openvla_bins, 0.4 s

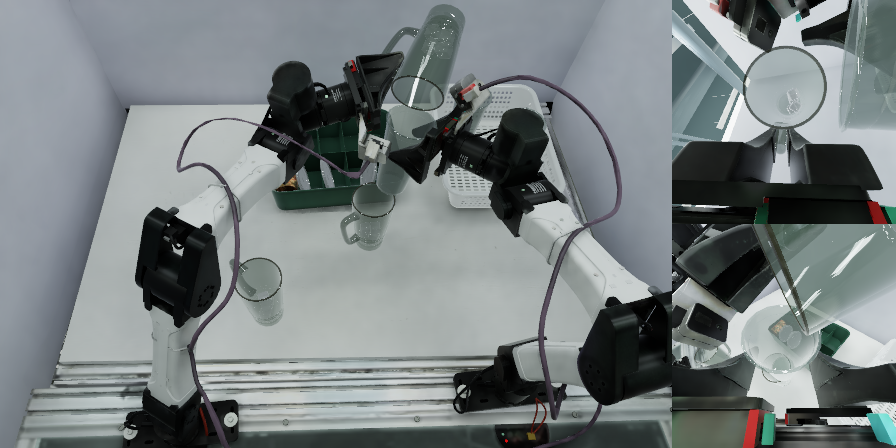R 125 -144 829, -81 -46 37, 59 -59 55, 78. L 100 -260 770, 96 -29 -1, 8 26 96, 13. Camera 928, 1 -54 -84

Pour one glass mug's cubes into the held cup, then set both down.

128 128 128 128 128 128 220 130 131 121 163 121 134 0
